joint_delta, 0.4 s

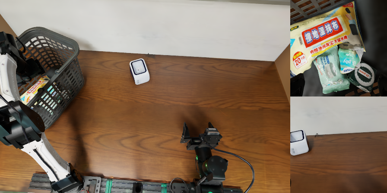R joints 0 1 1 -4 -6 5, 241 -229 185, 99 11 -7, 10 -99 -8, 98. L joints 29 119 121 -73 -2 -12, 404 486 211, 26 21 -94, 67 -74 2, 75. Camera 1 -30 847, 48 2 -88, 7 -100 1

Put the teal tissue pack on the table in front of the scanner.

L499515404566550477499
